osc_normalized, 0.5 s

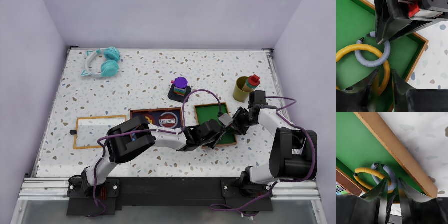R 249 -256 35, 28 28 -92, -55 -74 -39, 19. L 214 -207 28, 43 -69 -58, -79 -60 13, 19. Camera -170 24 964, 48 -1 -88, 0 -100 1

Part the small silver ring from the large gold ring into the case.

[-0.002, 0.001, -0.003, 0.006, 0.000, -0.007, 1.00, 0.003, -0.003, 0.000, -0.003, -0.003, -0.005, 1.00]
